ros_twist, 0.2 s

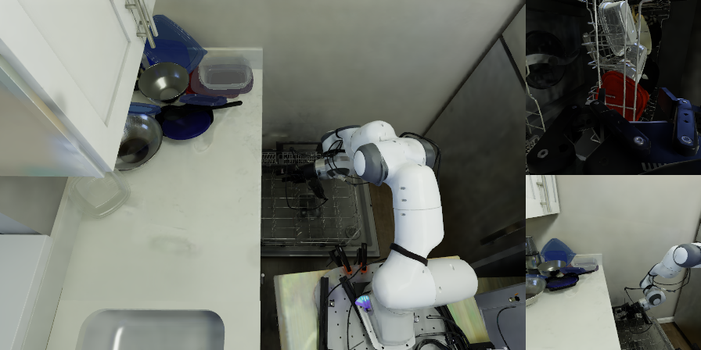R 558 276 -206, 11 91 -41, 5 41 91, 67. Camera -108 419 1123, 46 -4 -89, -9 -100 0

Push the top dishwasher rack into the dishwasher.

twist: {linear: {x: -0.007, y: -0.103, z: 0.039}, angular: {x: 0.13, y: 0.00, z: -0.02}}
gripper: {position: 0.088}
